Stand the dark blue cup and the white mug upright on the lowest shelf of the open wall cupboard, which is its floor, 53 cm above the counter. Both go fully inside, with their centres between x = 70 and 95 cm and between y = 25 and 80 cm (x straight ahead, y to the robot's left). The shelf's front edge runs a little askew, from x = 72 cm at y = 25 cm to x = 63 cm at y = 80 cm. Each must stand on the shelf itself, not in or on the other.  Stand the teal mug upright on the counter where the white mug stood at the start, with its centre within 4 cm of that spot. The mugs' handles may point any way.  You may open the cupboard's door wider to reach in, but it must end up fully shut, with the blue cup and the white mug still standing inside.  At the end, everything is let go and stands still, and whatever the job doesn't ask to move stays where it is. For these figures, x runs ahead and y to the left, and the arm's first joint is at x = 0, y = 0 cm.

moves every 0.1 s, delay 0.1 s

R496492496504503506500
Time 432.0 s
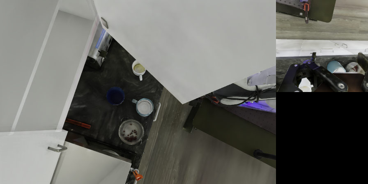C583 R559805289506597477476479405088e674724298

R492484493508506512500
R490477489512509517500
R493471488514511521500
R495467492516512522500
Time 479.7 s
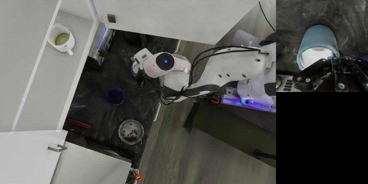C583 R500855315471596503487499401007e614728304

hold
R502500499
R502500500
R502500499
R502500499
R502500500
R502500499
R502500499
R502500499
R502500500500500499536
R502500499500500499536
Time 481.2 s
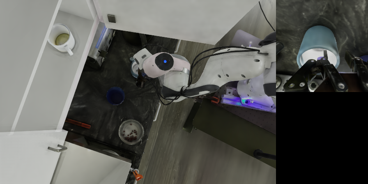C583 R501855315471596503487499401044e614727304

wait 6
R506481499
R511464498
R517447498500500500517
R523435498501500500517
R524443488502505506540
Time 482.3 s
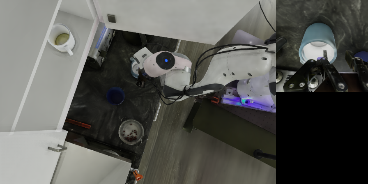C583 R501845315471596503488499401057e621725305

R524456479504510511530
R527470470504513515526
R527476464504514517514
R521480462504512520500
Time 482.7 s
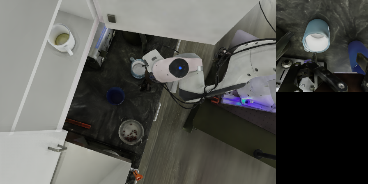C583 R506833308460591512476503403087e634721307

R514481465505511521500
R504488472505508520500
R498495480504506516500
R491501481504504516500
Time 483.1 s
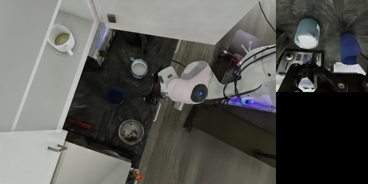C583 R509829298445580522467503406087e640720306

R489503485503503512500
R483507483503503514500
R482508487503502511500
R476513483504503514500
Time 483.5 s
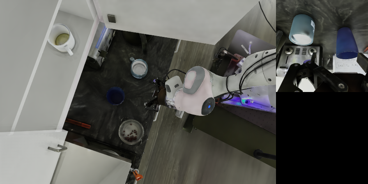C583 R508830293435571527463502407087e638720304

R472516482505501517500
R469518479506499520500
R469522478506496521500
R469524478506494521500
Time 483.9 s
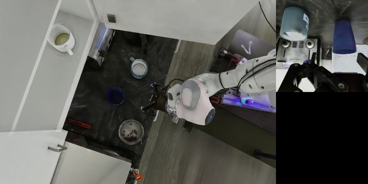C583 R502834290423555533462502407087e631722302

R476519482503494515500
R481521485502495511500
R484519489501495508500
R486518490501495508500
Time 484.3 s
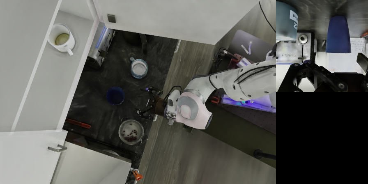C583 R497839287415542532466502406087e623724300

R488519490500495507500
R490518490500496506500
R491517490499496505500
R491515490499496504500
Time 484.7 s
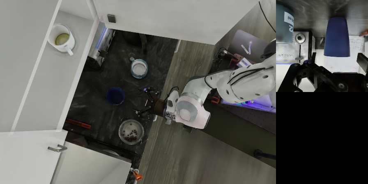C583 R495843286412537531468502405087e618726299

R492514490499496504500
R492514490499496504500
R492512490499496504500
R494511490498497502500
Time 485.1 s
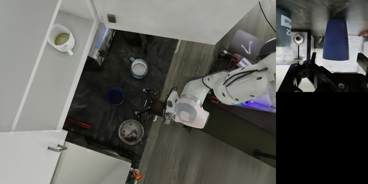C583 R494845286411533530469502405087e615727299

R494508491498497502500
R495506491498497501500
R495505491498497501500
R495505491498497501500
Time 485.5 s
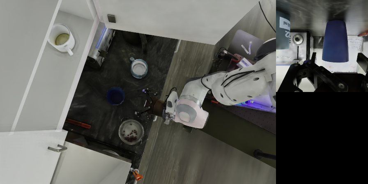C583 R494846286410533529470502405087e614728298

R496506493
R497505495
R498503498
hold
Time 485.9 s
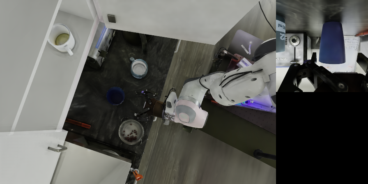C583 R493848284409533527472500404087e612729298

hold
R501498500
R501498501
R501499501
R501499501
R502499501
R502499500
R502499500
R502499500
R489505504
R476512507
R465518510
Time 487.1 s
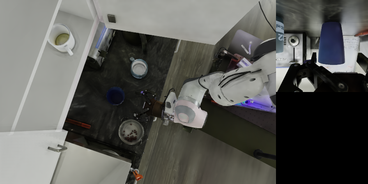C583 R492847284409532526472500404087e610730298

R466521511
R467521511
R470518511
R472514510e475516513
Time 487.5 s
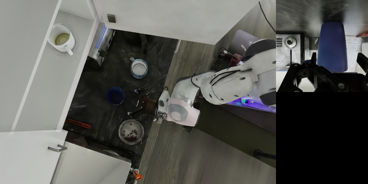C583 R483851286409531527472500404087e604733299

R475511510e479514515
R479510509
R484509508
R487508505
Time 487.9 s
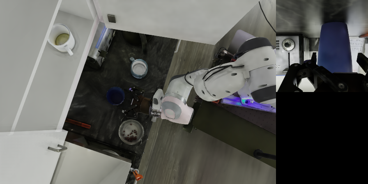C583 R478852288409531527471498404087e600736301

R488508503
R488508503e488509514
R487508504501499497500e488510516
R486509507501500497500
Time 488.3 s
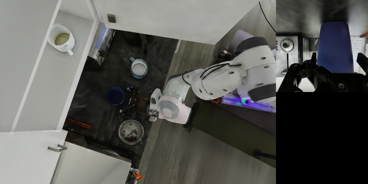C583 R475853288409531526472498404087e598738303

R488509508
R491508505
R493507502
R495506501
